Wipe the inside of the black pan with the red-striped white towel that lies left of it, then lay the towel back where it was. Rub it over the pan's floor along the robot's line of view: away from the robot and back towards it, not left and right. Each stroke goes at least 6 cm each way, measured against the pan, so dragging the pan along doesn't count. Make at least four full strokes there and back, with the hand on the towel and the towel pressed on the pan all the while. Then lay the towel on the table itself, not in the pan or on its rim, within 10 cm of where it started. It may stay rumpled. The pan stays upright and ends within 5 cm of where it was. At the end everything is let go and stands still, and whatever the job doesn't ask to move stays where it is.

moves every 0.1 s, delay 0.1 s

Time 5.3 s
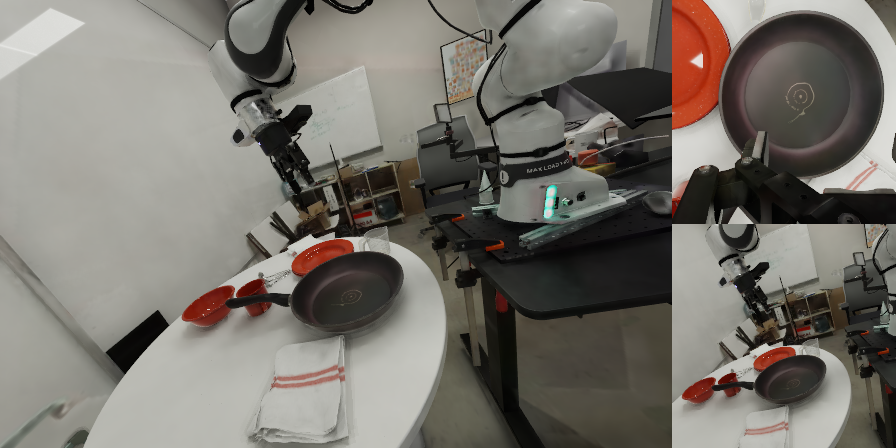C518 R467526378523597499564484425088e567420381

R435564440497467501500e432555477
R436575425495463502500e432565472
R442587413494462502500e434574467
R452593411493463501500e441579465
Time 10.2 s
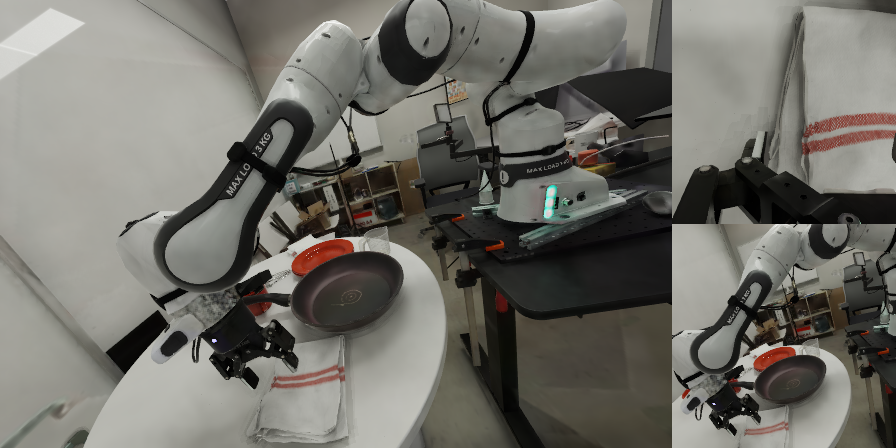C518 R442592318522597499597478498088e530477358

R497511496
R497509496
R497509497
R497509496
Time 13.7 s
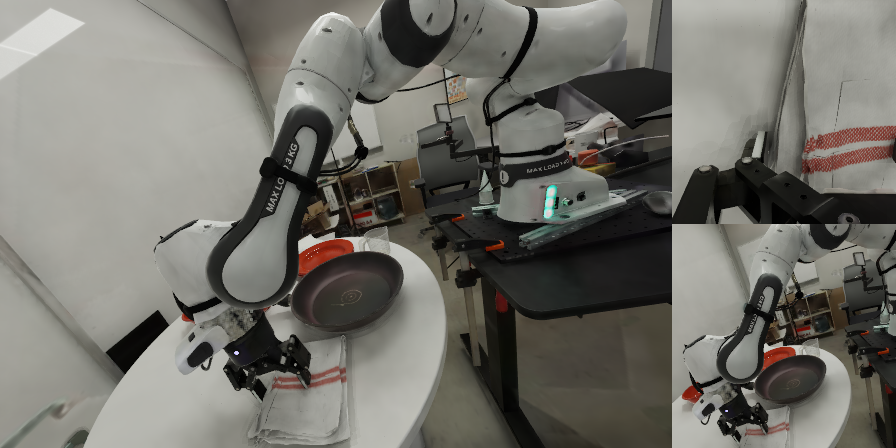C518 R444599317510599497599490499088e531470357

R507504505
R507505504
R506505503
R505505503
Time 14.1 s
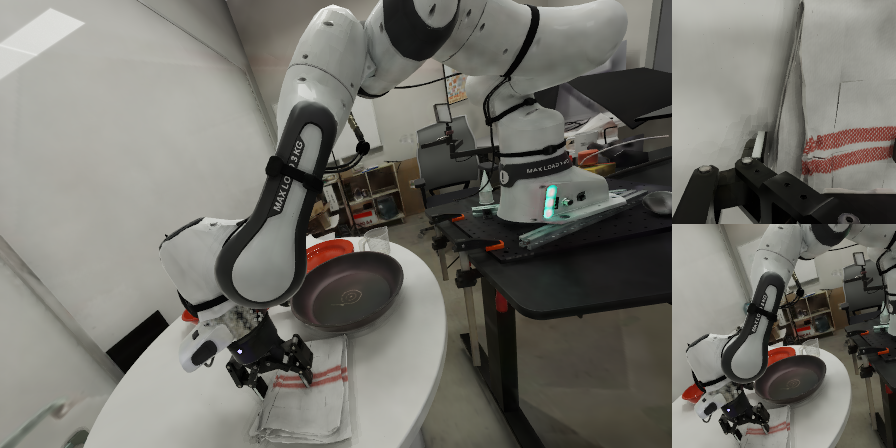C518 R445599317509600498600491497088e532469356

R504505502
R504504502
R503504502
R503504501
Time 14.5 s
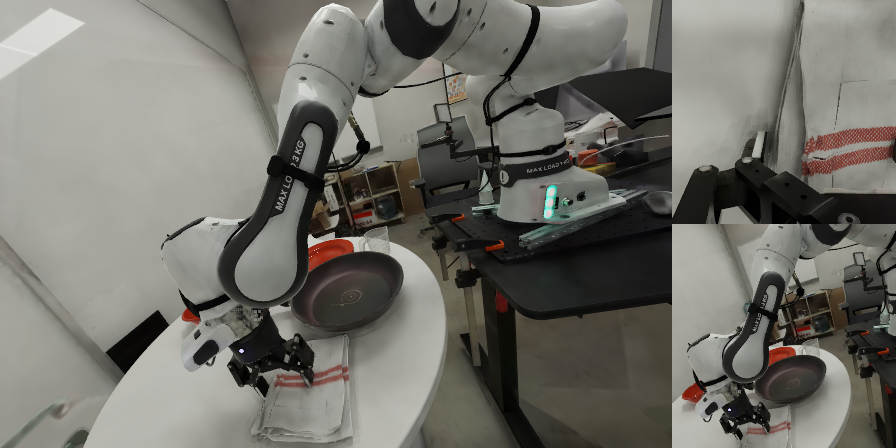C518 R445599317509600499600491497088e532468356

R503504501
R502504501
R502504501
R502504501
R502502501501500500485
R502500501500500500485
R501498501500500500472
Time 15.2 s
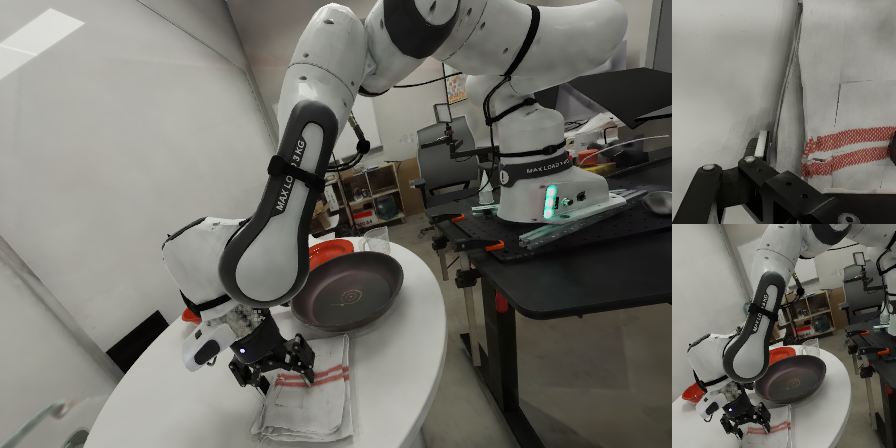C518 R446598317509600499600491497076e532467356

R500500501500500500482
R499501500500500500481
R499502500500500500488
R500506501
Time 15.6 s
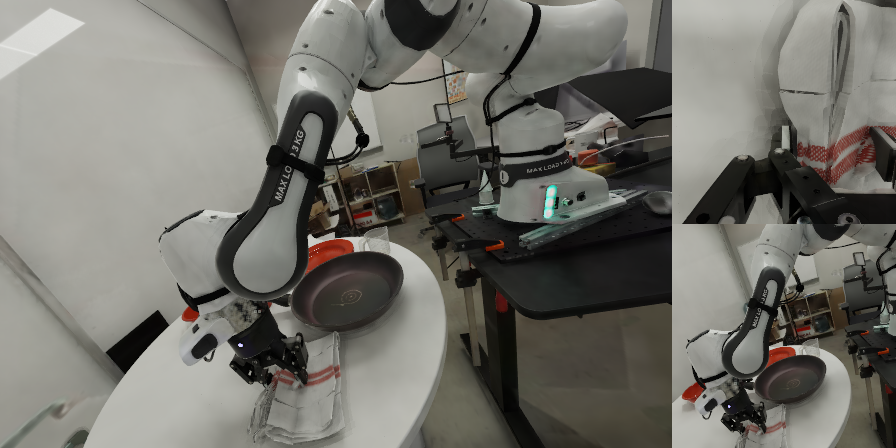C518 R446596318508600499600492497054e533466357

R500506500
R500506500
R500506500
R500506500
R500506500
R500506500
R500506500
R500505500500500500485
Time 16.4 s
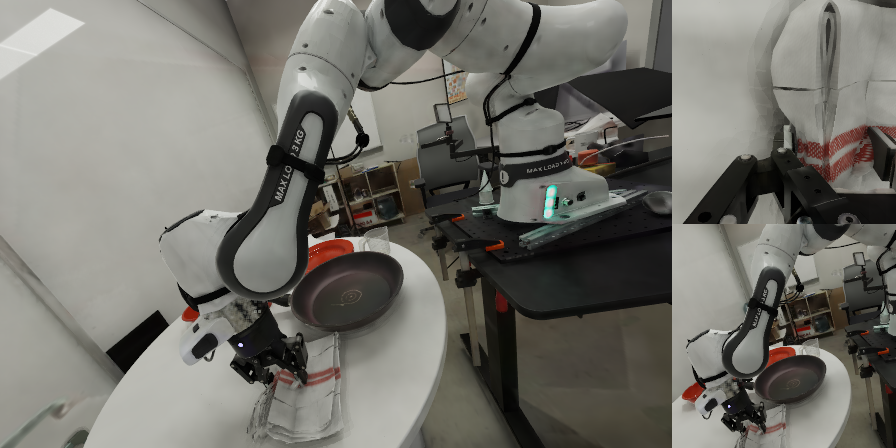C518 R446596318508600499600492497054e533465357

R500504500500500500485
R500504500500500500473
R500506500500500499481
R499506500500500499461
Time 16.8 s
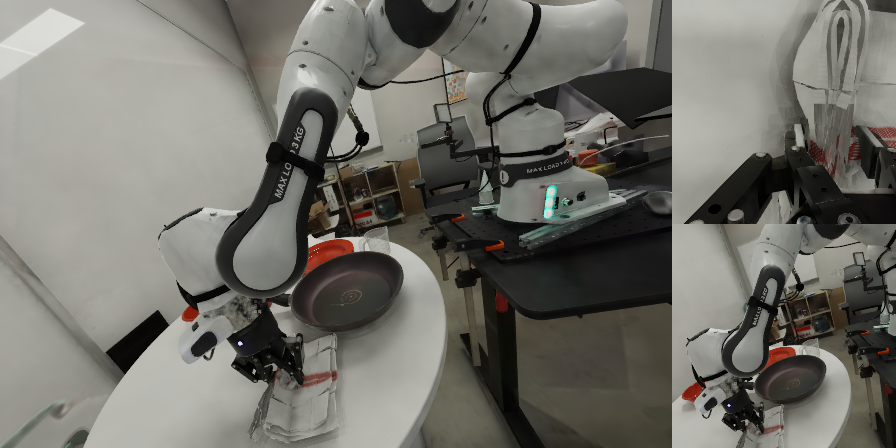C518 R446595318508600499600492497038e533465357

R499506500500500499463
R499506500500500499463
R499506500500500499463
R499506500
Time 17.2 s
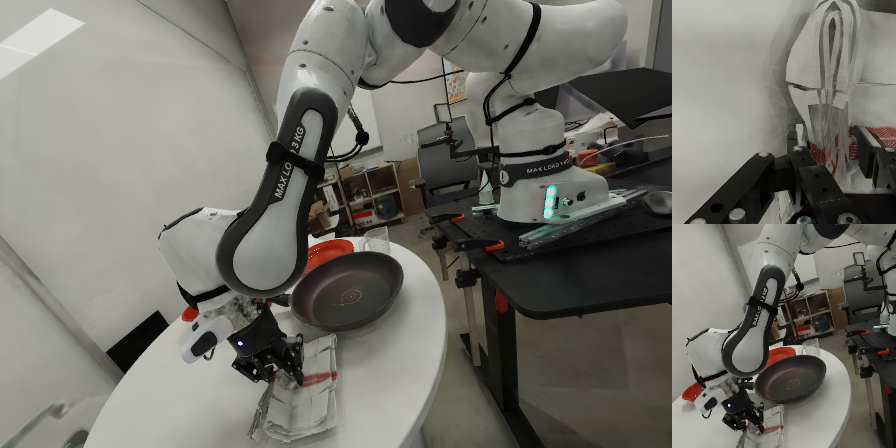C518 R446595318508600499600492497036e533465357

R499506500
R499506500
R499506500
R499506500
R499506500
R499506500
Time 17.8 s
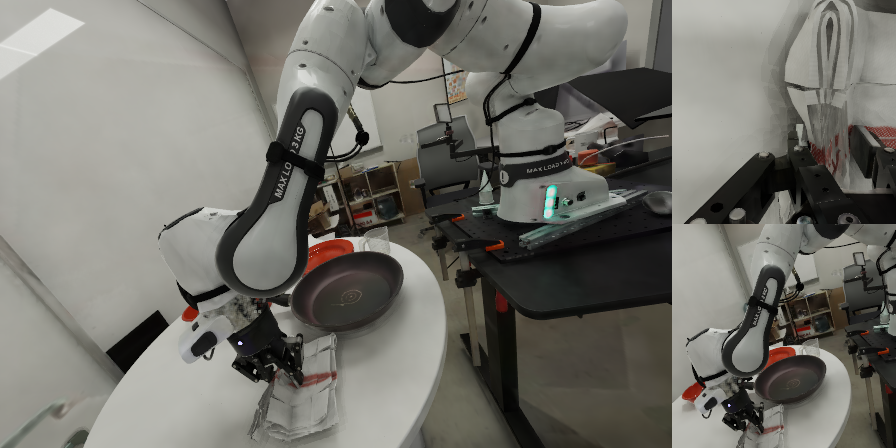C518 R446595318508600499600492497036e533465357

R499506500500500499465
R499507500500500499474
R499507500500500499479
R500507500500500499481
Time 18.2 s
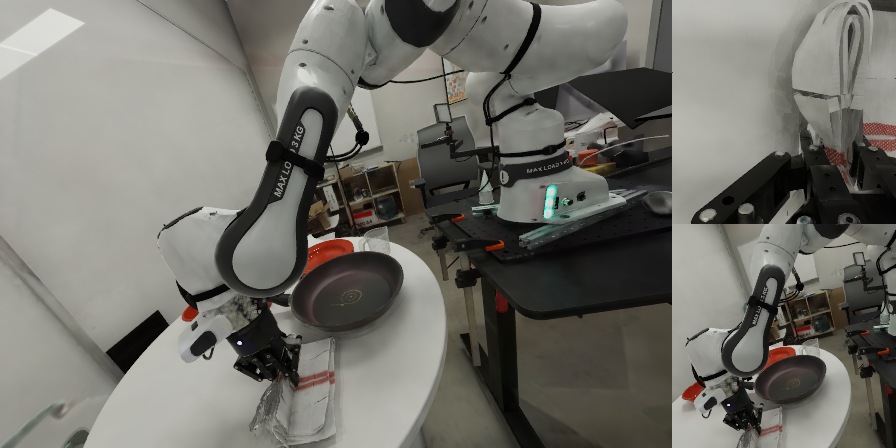C518 R446595318508600499600492497019e533464357

R500507500500500499481
R499492500500500499481
R499477500
R499463500
R500449500
R501440501
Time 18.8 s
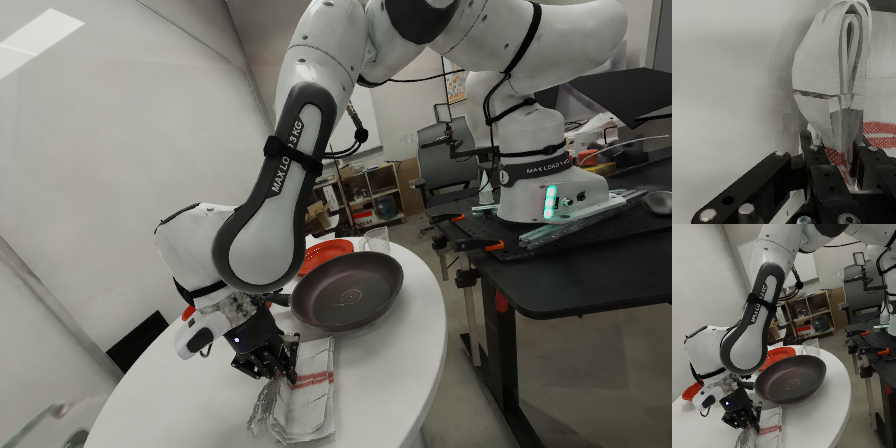C518 R445592318508600499600492497019e534463357

R503436501
R504437501
R506438502500501499490
R509441506
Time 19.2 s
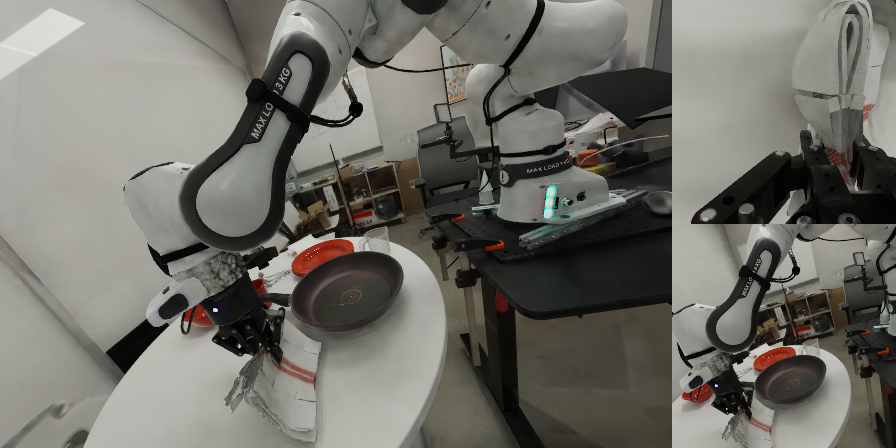C518 R444575318507600499600493497019e538453358

R513443510500501500490
R520450518
R526455525500502500490
R533466532
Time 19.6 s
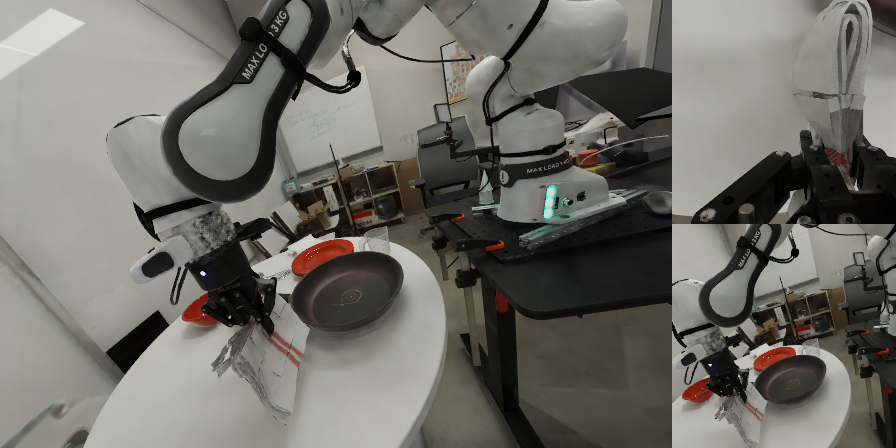C518 R446564320506600500600494496019e542445360

R536474536
R537481537499501501490
R536485536
R536487536498500503490
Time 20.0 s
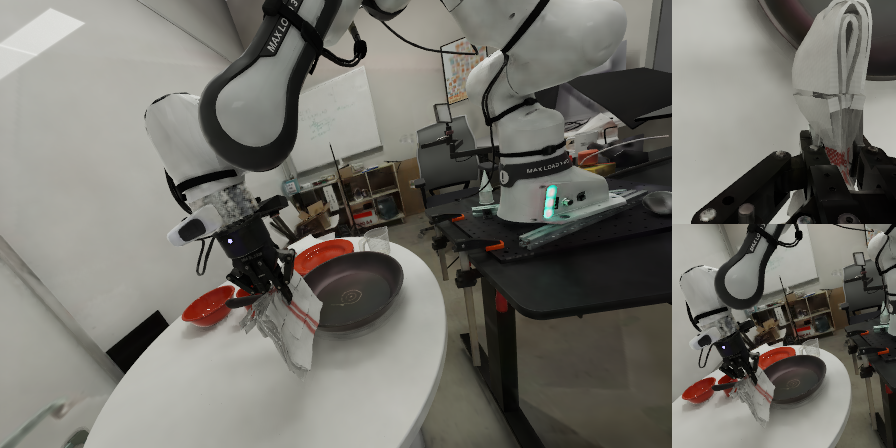C518 R455559331507600501599493493019e549435365

R535487535498499503490
R534486535498499503490
R534485535498499503490
R533485534498499503490
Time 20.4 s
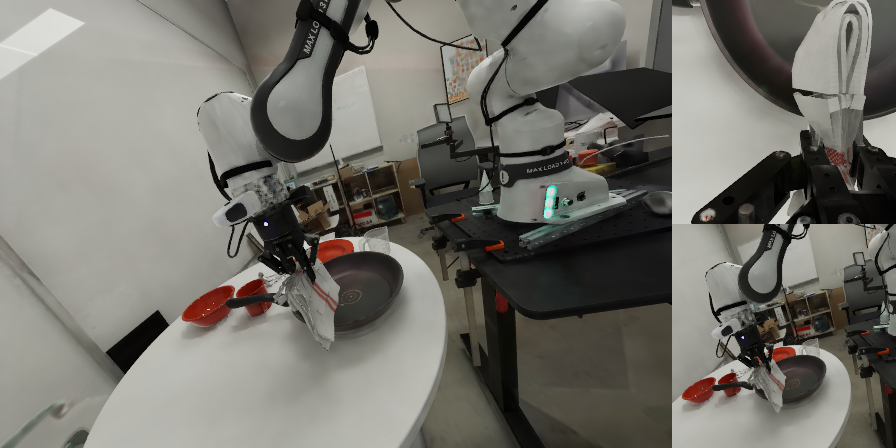C518 R465559343506600502599494491019e556427369

R532485534498499503490
R531485534498499503490
R530485534498499504490
R529486534498499504490
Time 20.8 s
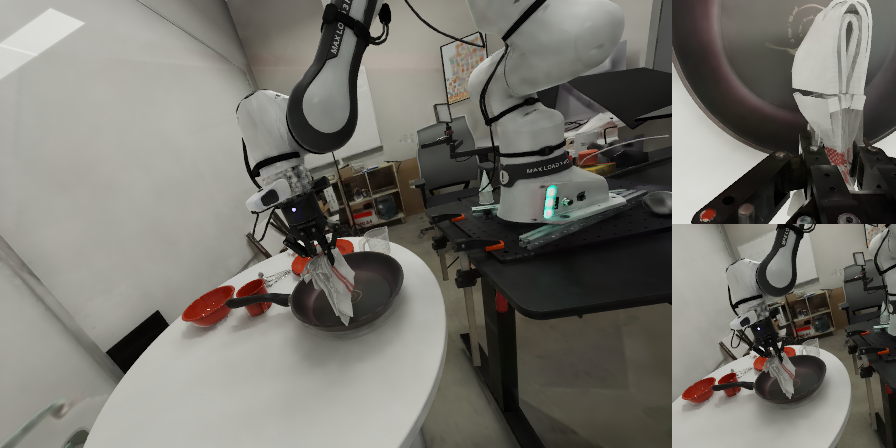C518 R476559354505600502599495489019e564422373

R529486533498498504490
R529487533498498504490
R528488533498498504490
R525497531498498503490
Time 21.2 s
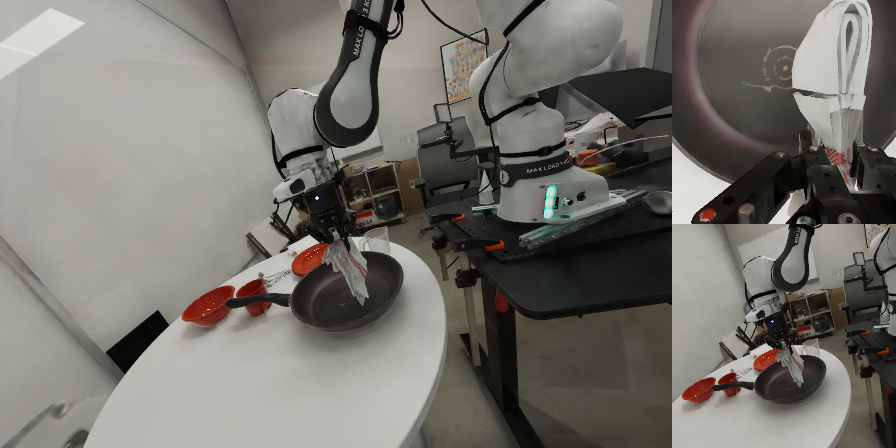C518 R485559366504600502599496488019e571417377

R521506528498498503490
R509518518498498503490
R497528508498498503490
R481533502498498502490
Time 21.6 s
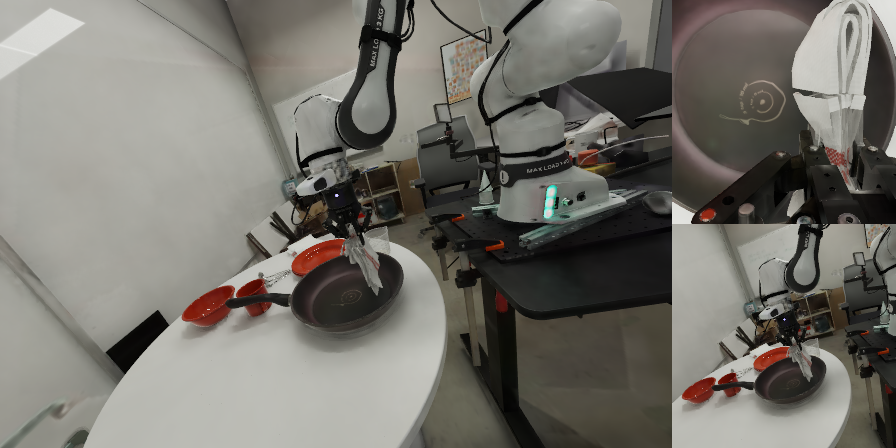C518 R494564374503600502599497488019e573416379

R469536500498498502490
R458537501498498502490
R450536501498498501490
R446536501
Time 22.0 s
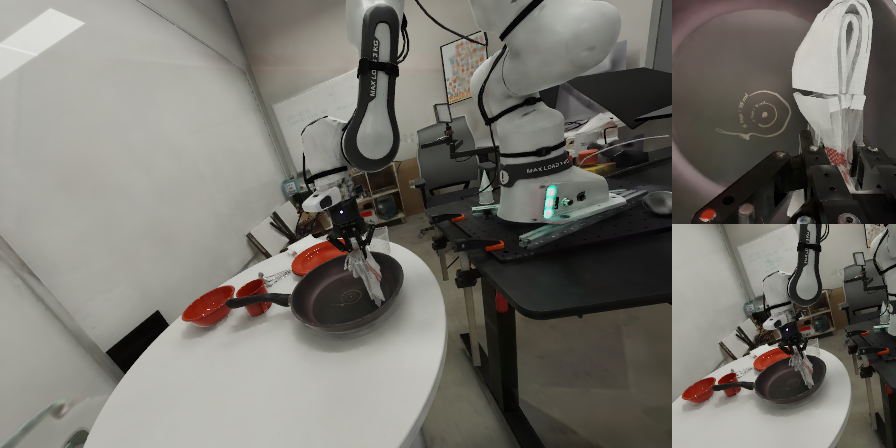C518 R491574375502600502599498488019e564421378

R444536501498498501490
R446535500498498502490
R450532499497499502490
R456527498497499502490
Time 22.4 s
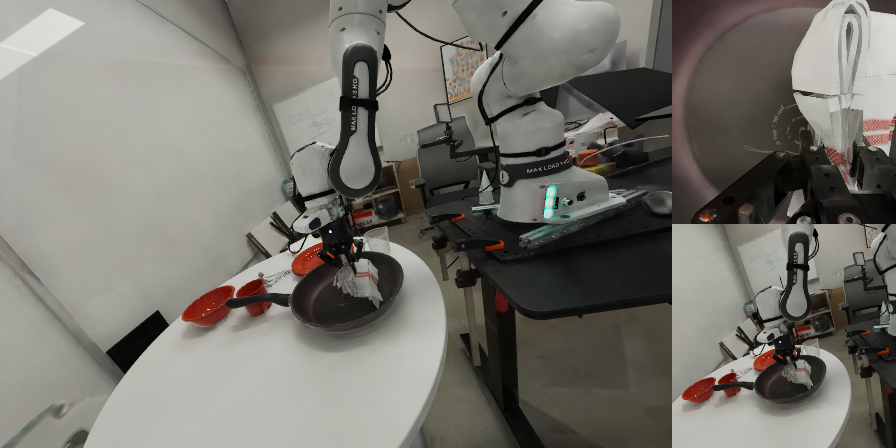C518 R481584377502600503599498489019e553429378

R465519497497499501490
R468515496497498501490
R470511495497498501490
R471509495497498502490
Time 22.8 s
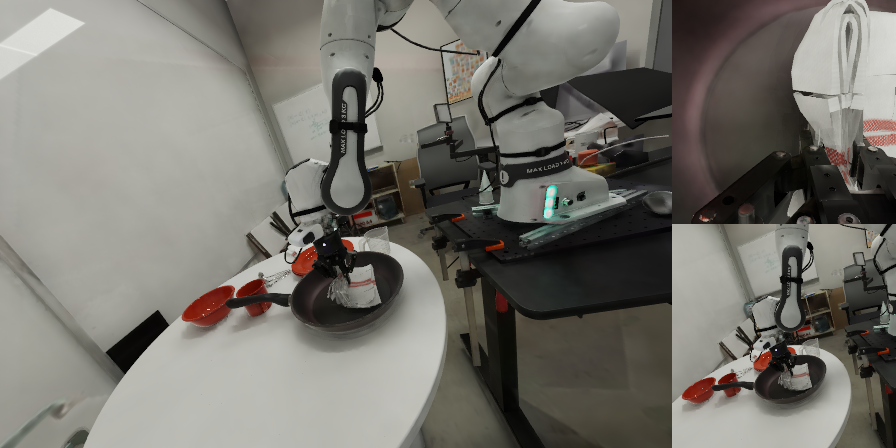C518 R476591378503600503599498489019e546436378

R473508495497499501490
R475507495497499501490
R475507495497499501490
R476507495497499501490
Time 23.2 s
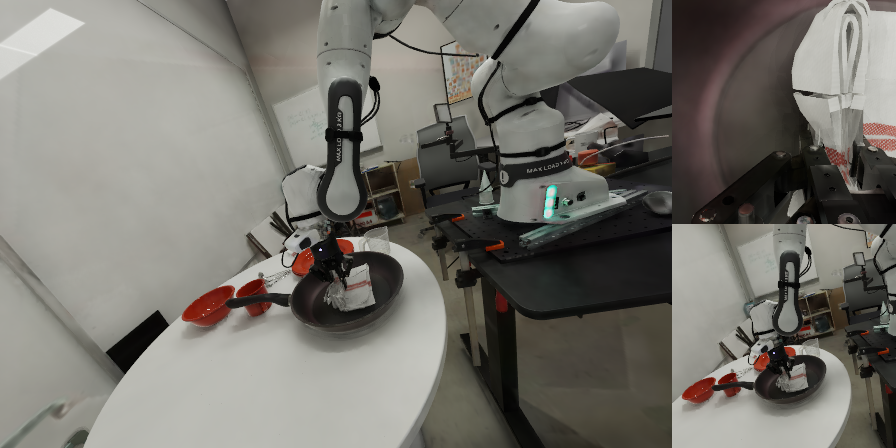C518 R472593378502600503599498489019e544439377

R477508495497499501490
R480508495497499500490
R482508495497499500490
R484507495497499500490
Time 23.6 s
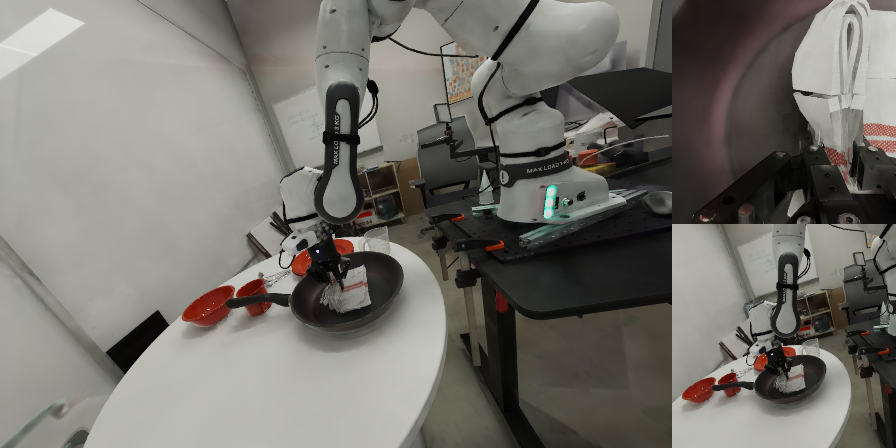C518 R470593378501600503599499489019e543440377

R485507495497499500490
R486507495497499500490
R486507495497499500490
R486507495497499500490
R486507496497499500490
R486507495497499500490
R496507491497499500490
R506508487497499500490
R520509486497499500490
R535510484497499499490
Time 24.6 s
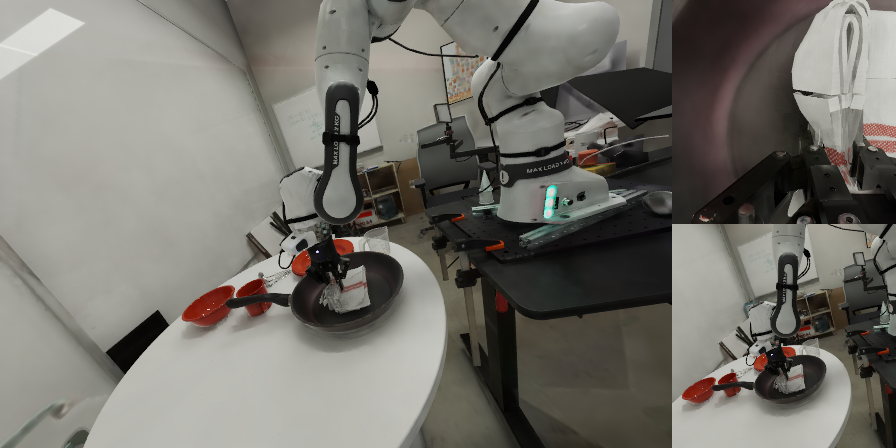C518 R470593378500600503599500489019e543439377

R548510483497499498490
R557510484497499497490
R563510485497500497490
R563509487498500497490
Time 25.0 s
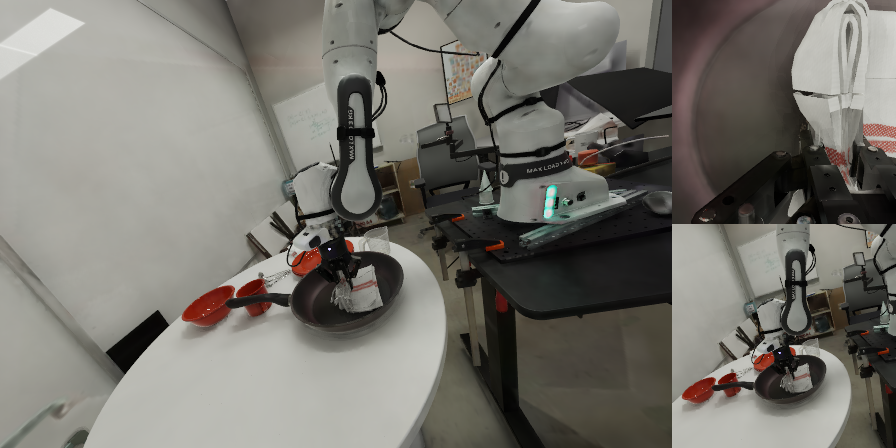C518 R479593375498600502599502490019e546436377

R535510491498500496490
R505510494499500496490
R480511497499500496490
R463512499499501497490
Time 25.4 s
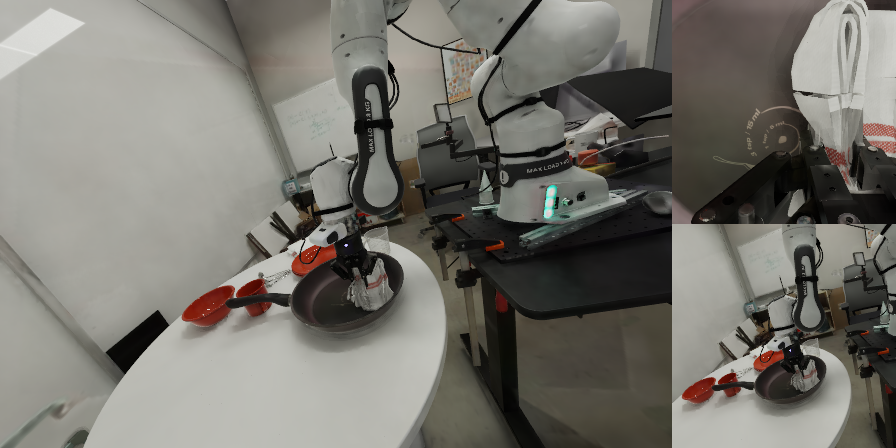C518 R487593374499600501600501490019e548434377

R449513501
R441514502
R437516503
R436517503
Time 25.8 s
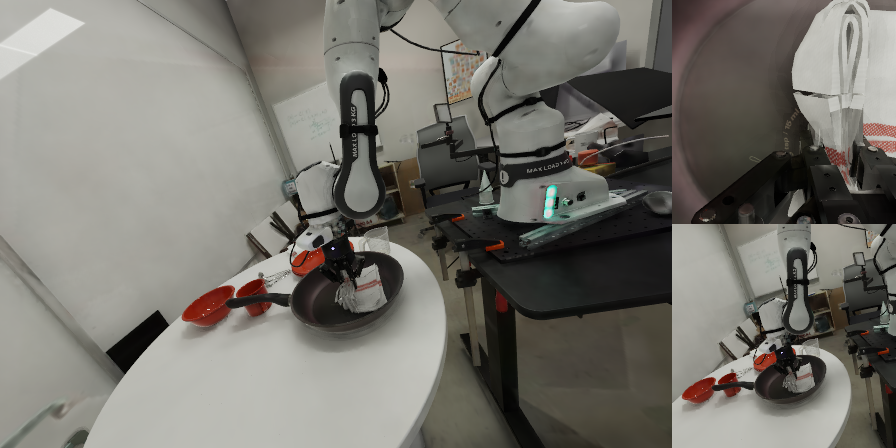C518 R476593375500600502599500490019e545437377

R437519503
R466519500
R495519497
R519518495
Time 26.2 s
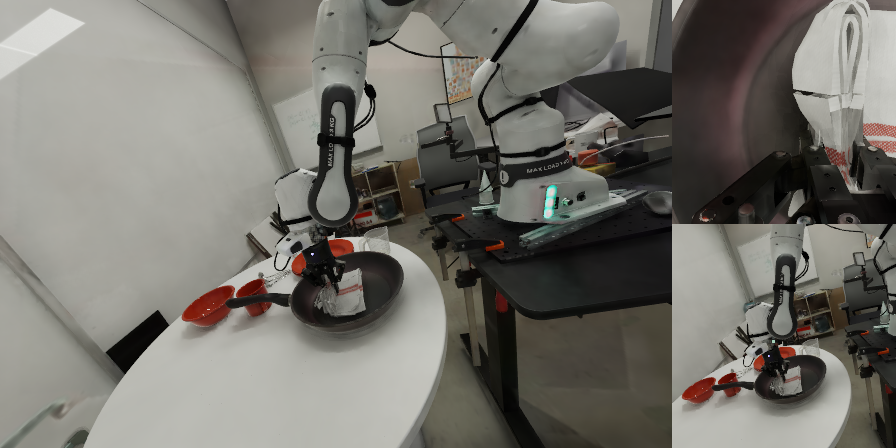C518 R466593376500600502599500489019e542441377

R535517493
R550516491498499498490
R561516490498499496490
R569516489498499495490
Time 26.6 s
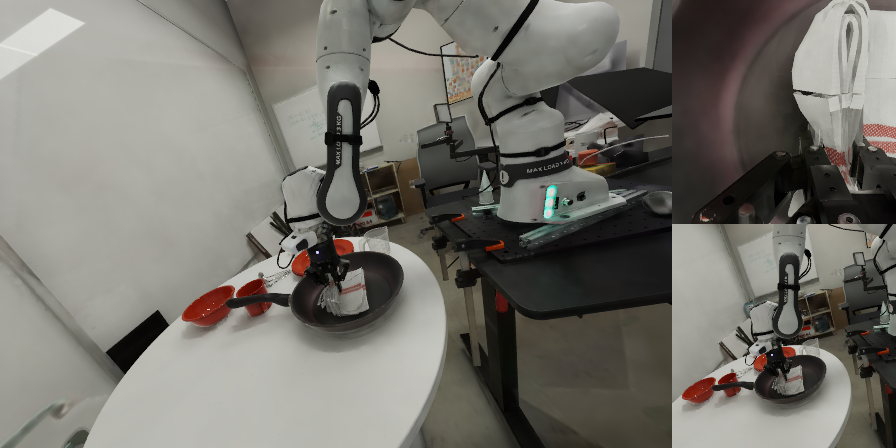C518 R472593375496600502599504489019e544438377

R571515489498499495490
R570514489498499495490
R541514492499499494490
R511514495499500494490
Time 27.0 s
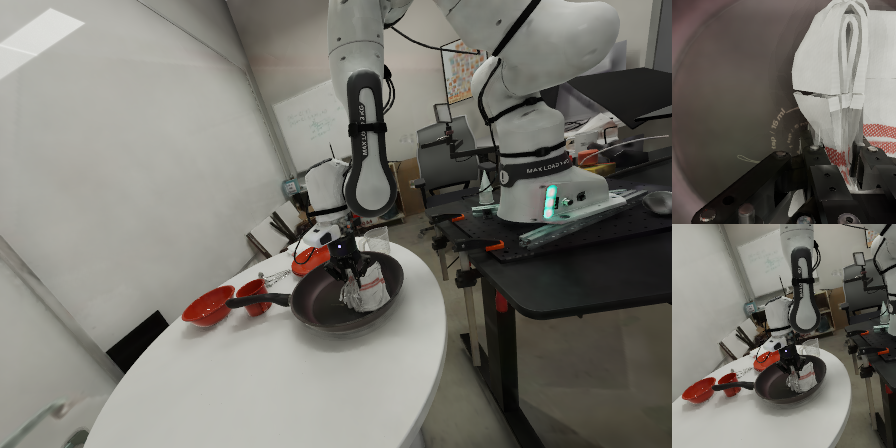C518 R484593374497600501599504490019e547435377

R484514497499500495490
R467514499499500495490
R452515501499500497490
R443516502
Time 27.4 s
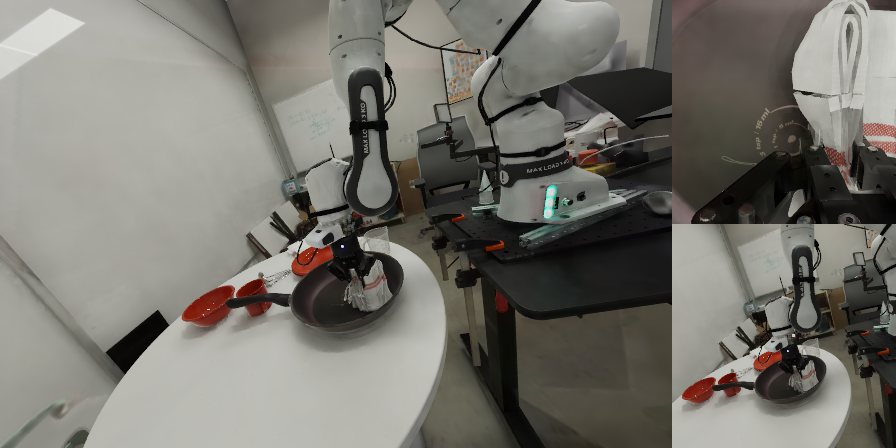C518 R483593374500600501599500490019e547435377

R438517503
R436518504
R437518504
R466519501
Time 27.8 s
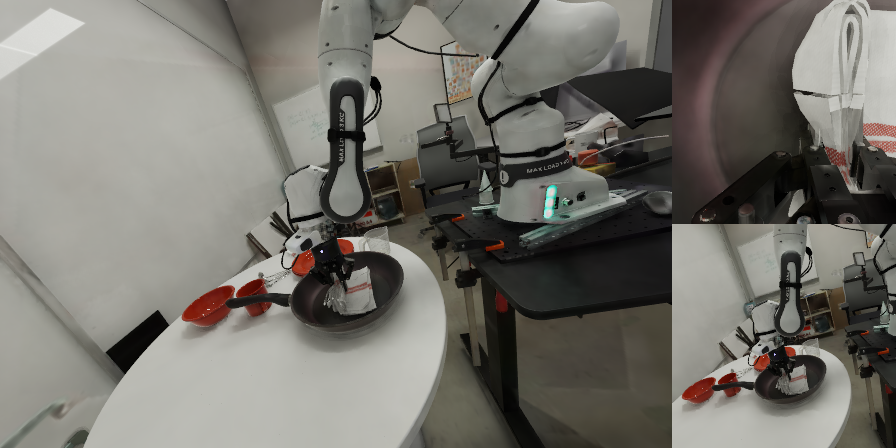C518 R471593375500600501599500489019e543439377

R495519498
R519518495
R535517494
R550517492498498498490
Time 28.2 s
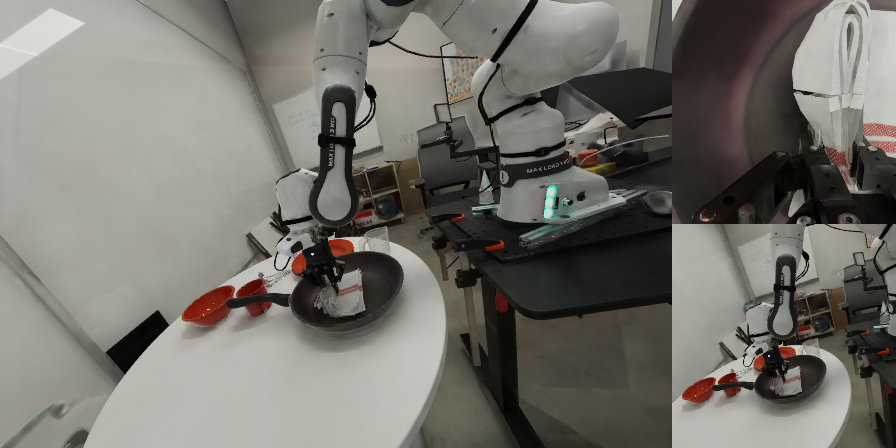C518 R467593376498600501599503489019e542440378

R561516491498498496490
R569516490498498495490
R572515489499499494490
R571514489499499494490
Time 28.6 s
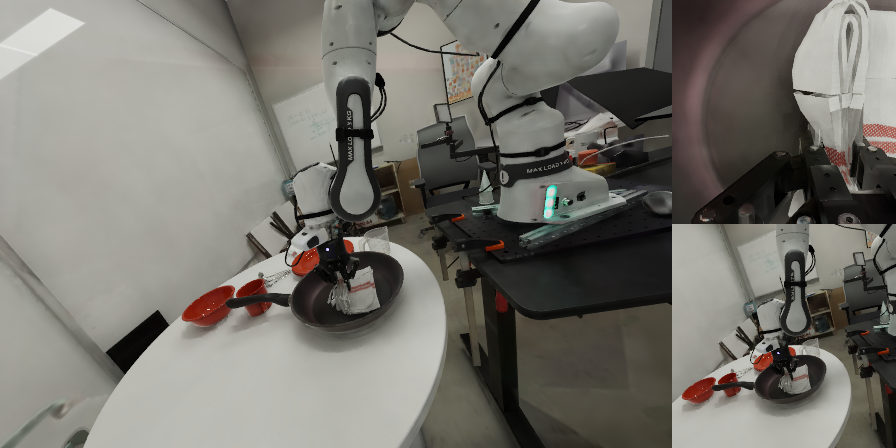C518 R479593375496600501599504489019e546436378

R541514492499499494490
R510513496499500495490
R484512499499500496490
R466512500499501496490
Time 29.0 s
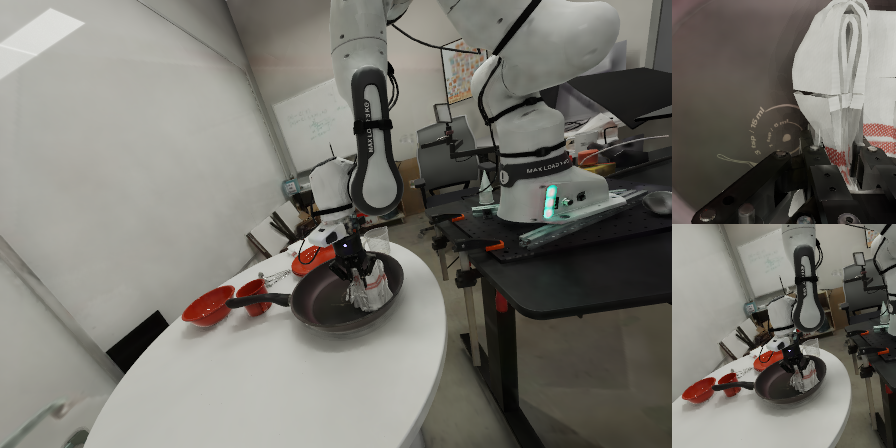C518 R487593374498600501600502490019e548434377

R452513502499501497490
R442514503
R437516503
R436517504
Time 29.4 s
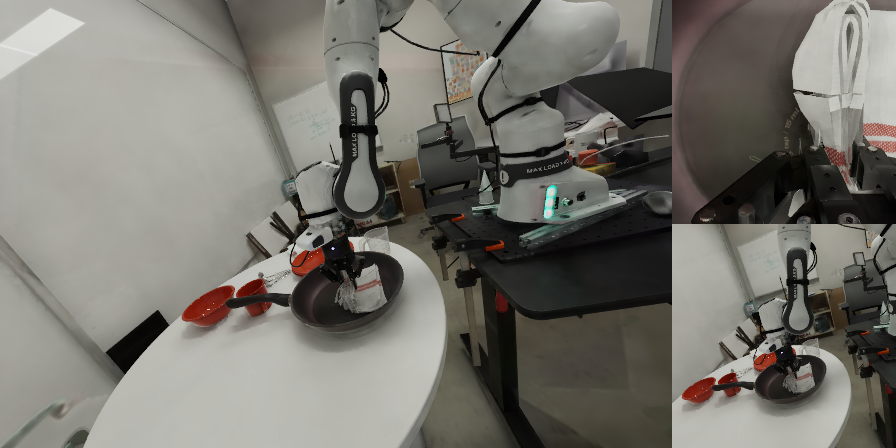C518 R478593375500600501599500490019e546437377

R437519504
R466519501
R495520497
R519519495
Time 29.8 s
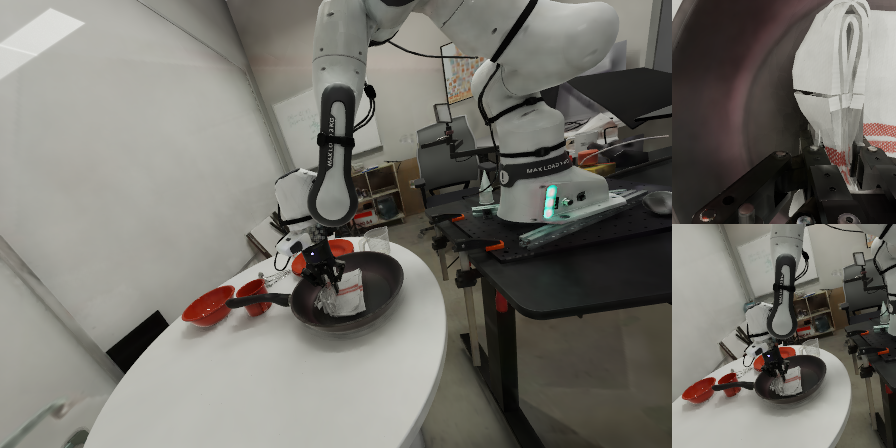C518 R466594376500600501599500488019e542441378

R535518493
R550518492498498498490
R561517490498498496490
R569516489498498495490
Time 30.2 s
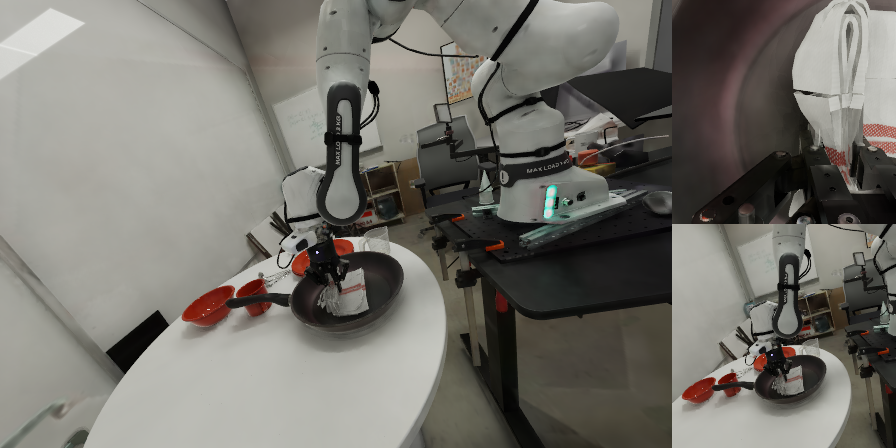C518 R471593375496600501599504489019e544439378

R572516489499499494490
R572514489499499494490
R542513492499499494490
R511512496499500495490
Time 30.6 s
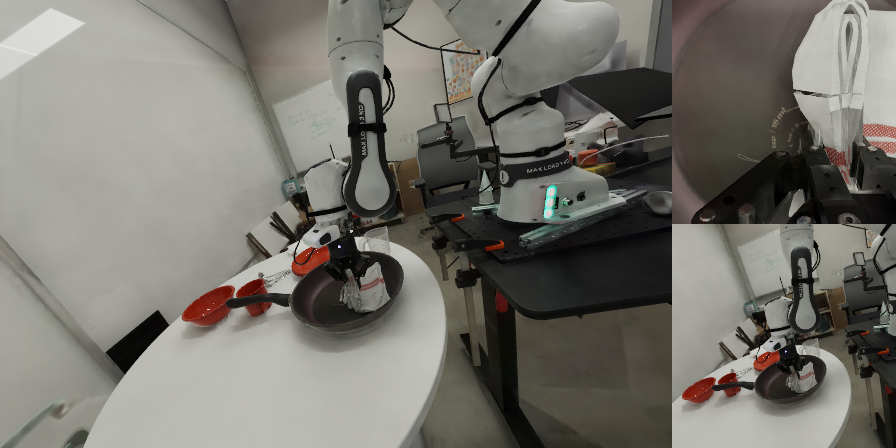C518 R484593374497600501599503490019e547435377

R484512498499500496490
R467513500499500496490
R452514502499500497490
R442515503
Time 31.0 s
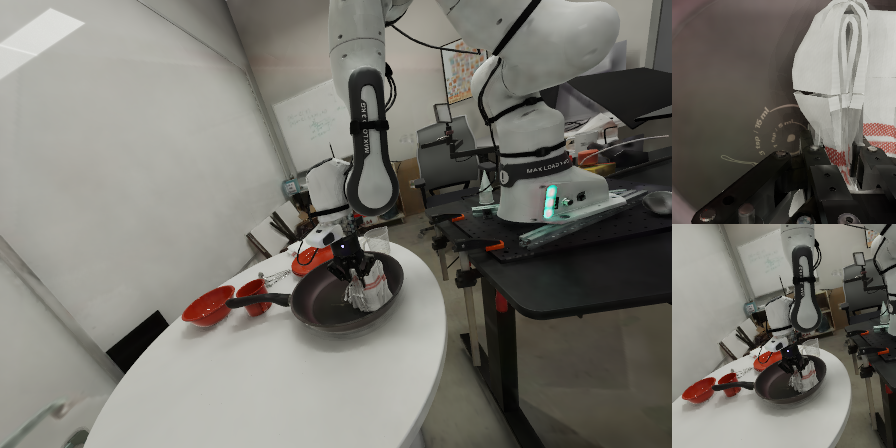C518 R483593374500600501600500490019e547435377

R437517504
R436518504
R437518504
R466519501
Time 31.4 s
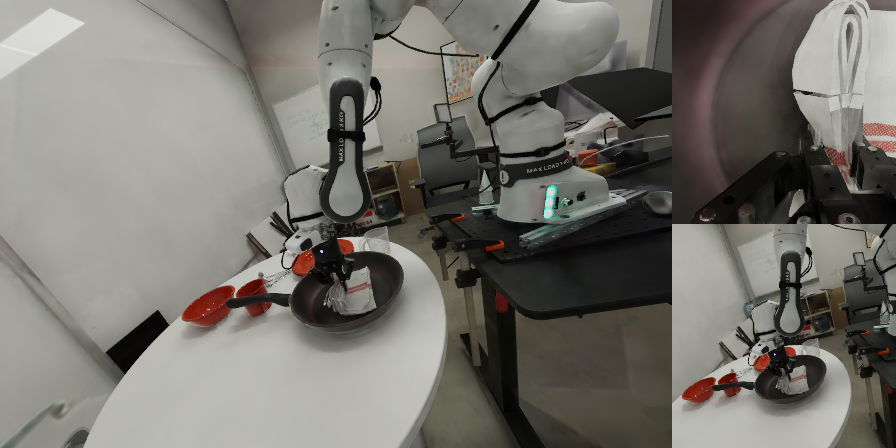C518 R471593375500600501599500489019e543439378

R495520498
R519519496
R535517494
R550516493499498498490
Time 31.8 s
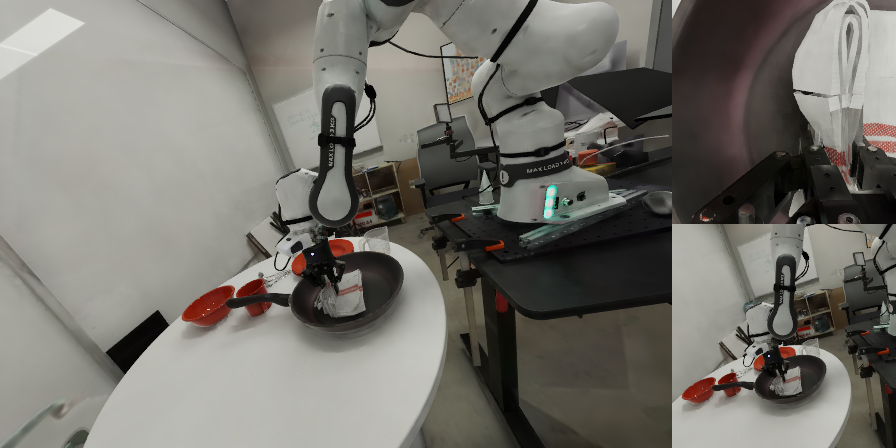C518 R466593375498600501599502488019e542441378

R561516491499498496490
R569515490499498495490
R571514490499499494490
R570513490499499494490
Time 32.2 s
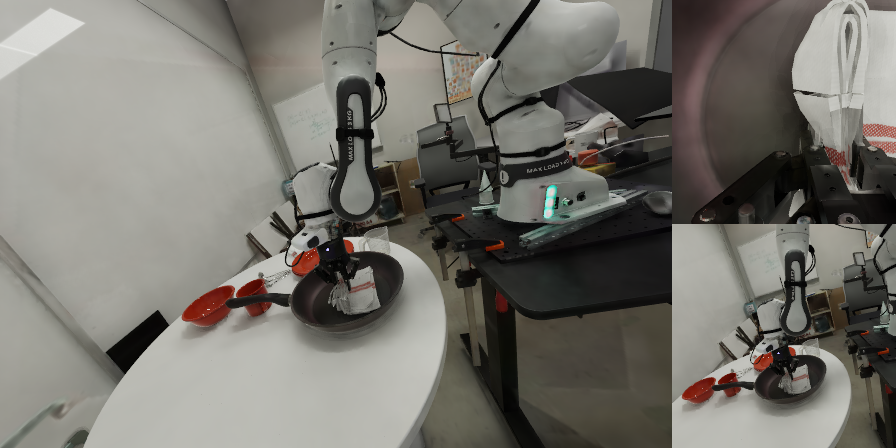C518 R477593375496600501599504490019e545437377

R540513493499500495490
R509512496499500495490
R483513498499500496490
R466513499499500496490
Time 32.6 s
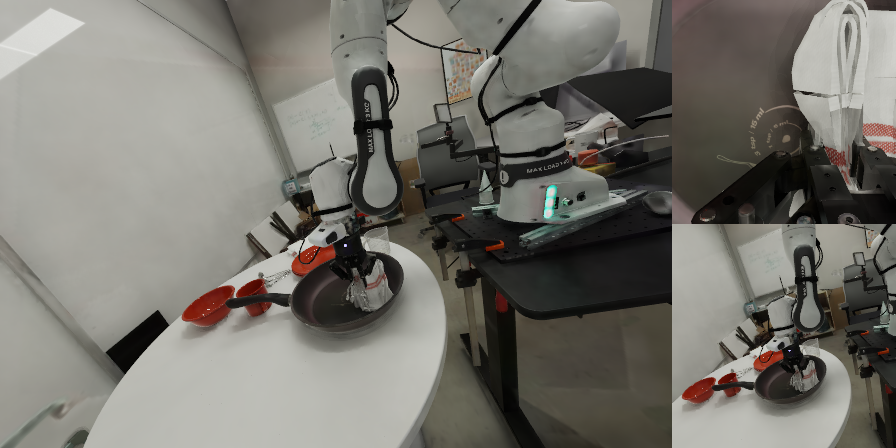C518 R487593374499600501600501490019e548434377

R454514501499500497490
R448515502
R452516503
R457517502
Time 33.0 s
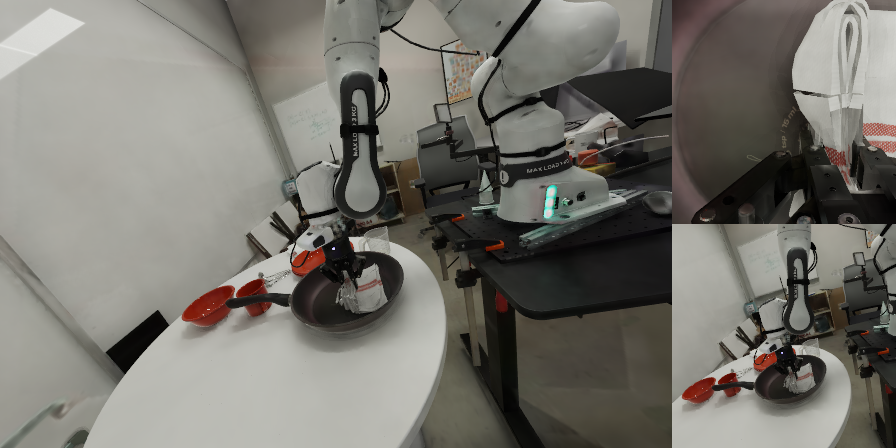C518 R478593374500600501599500490019e545437377

R462518502
R467519501
R470519501
R473518501
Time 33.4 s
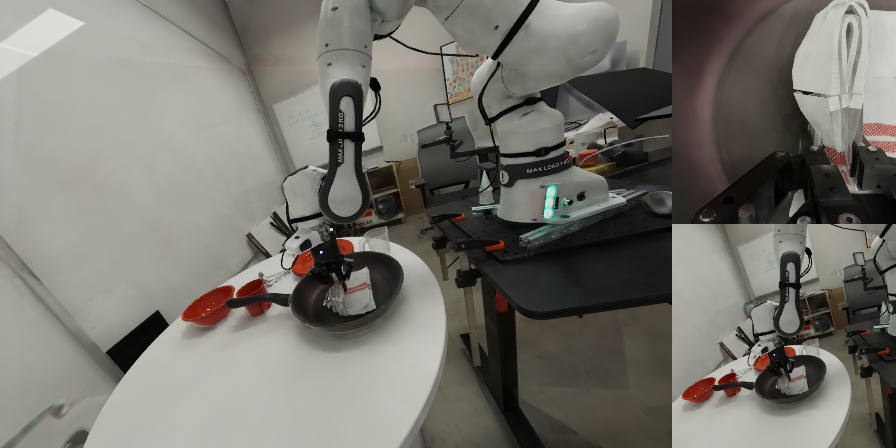C518 R472593375500600501599500489019e543439377

R474518501
R475518501
R476518501
R477518501
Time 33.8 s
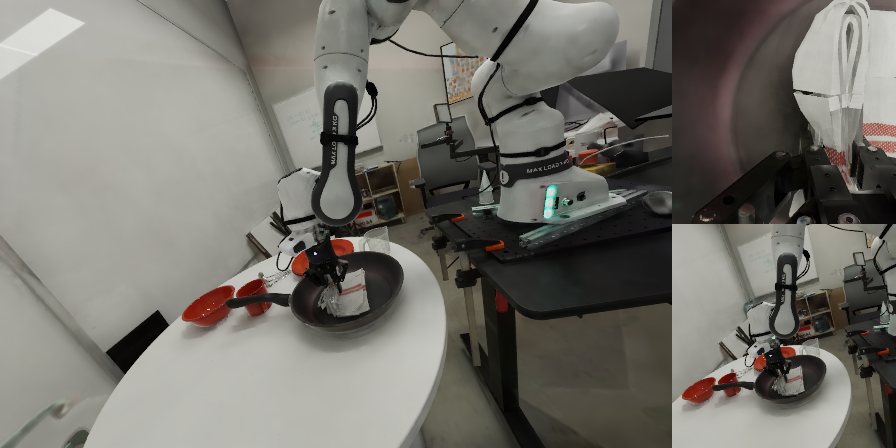C518 R468593375500600501599500489019e542440377

R480518501
R483518501
R485518501
R487517500
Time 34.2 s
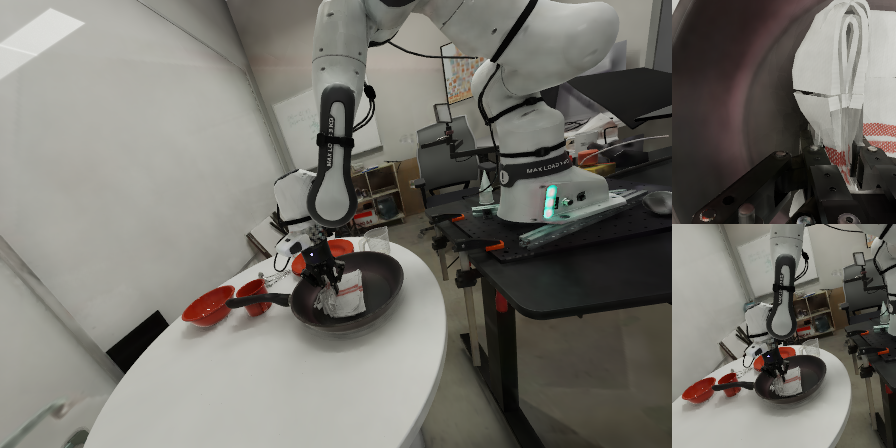C518 R466594375500600501599500489019e542441378

R500500500500500500490
hold
R500499500
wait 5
R504486499
R508472498
R512458498
R513447496
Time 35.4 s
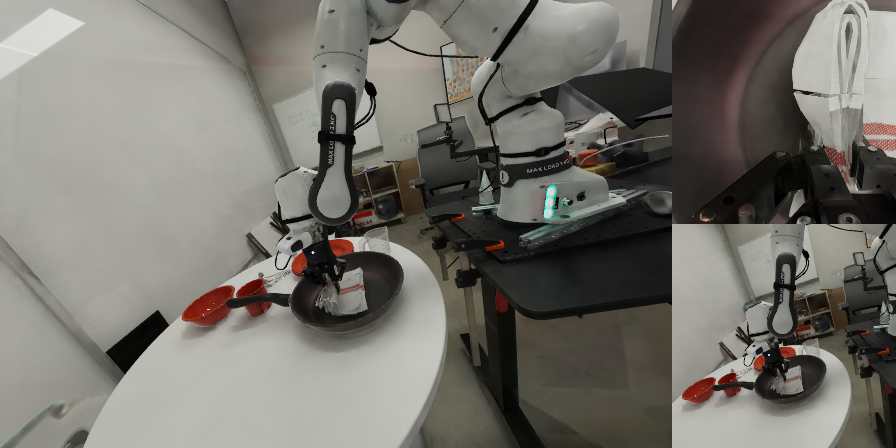C518 R468592376501600502599500488019e543439378

R514440495
R515437495
R516437495
R516439495500498499490
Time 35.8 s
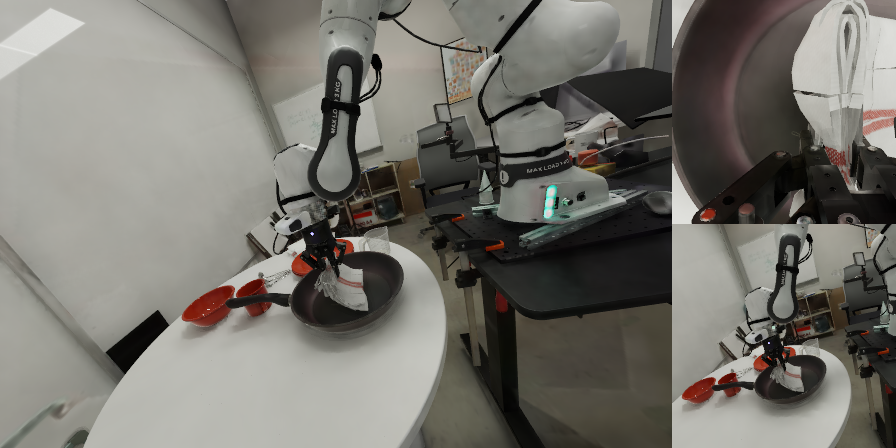C518 R472577375500600501599500488019e553429378

R515441489
R513443484
R509450473500498500490
R505457465
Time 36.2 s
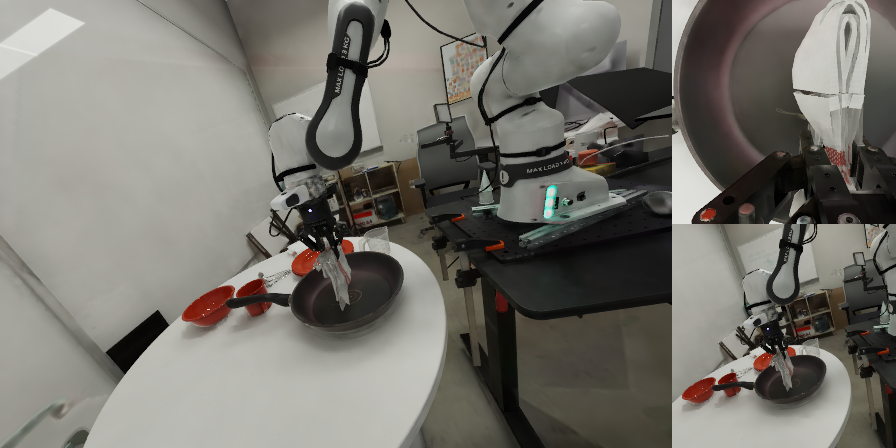C518 R475565372500600501599500490019e562422378

R500468457499498500490
R496477453
R493484451500498499490
R489488451
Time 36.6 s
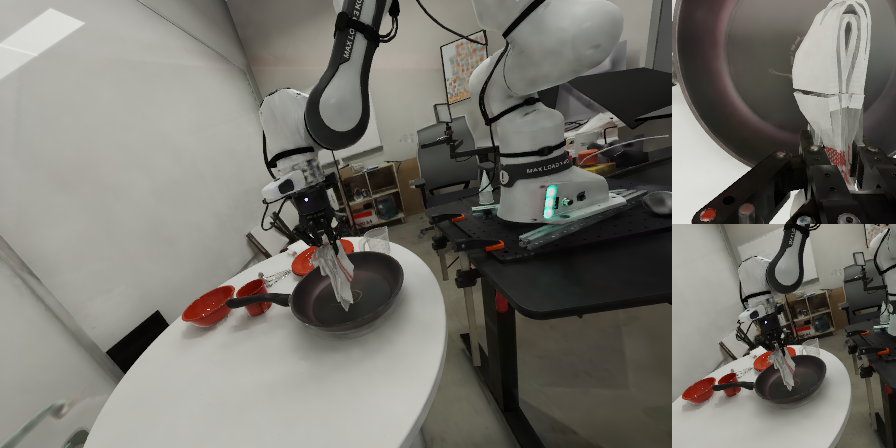C518 R477558359500600501600501491019e568419375

R485489450500498499490
R482490450
R480493450500498499490
R479494450
